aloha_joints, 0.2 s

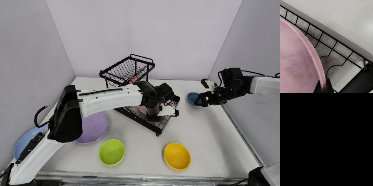R joints 2 90 62 -34 -17 -9, 376 -333 130, 44 30 -84, -33 93 17, 90. L joints -61 140 129 -57 -11 37, 305 -78 92, 35 -22 -91, -93 6 -37, 6. Camera -90 4 591, 76 0 -66, 2 -100 1
[-1.066, 2.449, 2.255, -0.991, -0.198, 0.639, 0.06, 0.038, 1.566, 1.085, -0.587, -0.293, -0.154, 0.94]

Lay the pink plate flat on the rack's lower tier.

[-1.061, 2.439, 2.253, -0.957, -0.247, 0.637, 0.00, 0.021, 1.536, 1.085, -0.618, -0.297, -0.178, 0.93]
